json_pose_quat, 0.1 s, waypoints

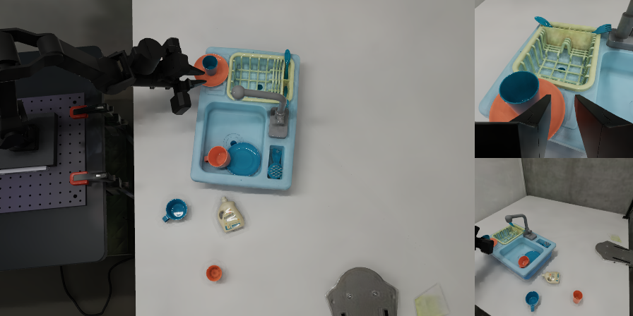R 456 125 172, 84 13 -53, 13 -99 -3, 20. Camera 519 -348 1207, 1 24 -97, 100 -8 -1
{"arm": {"position": [0.456, 0.125, 0.172], "rotation": [0.046, -0.873, -0.047, -0.484], "gripper": 0.020}}

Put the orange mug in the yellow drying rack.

{"arm": {"position": [0.483, 0.004, 0.135], "rotation": [0.022, -0.892, 0.245, -0.380], "gripper": 0.021}}
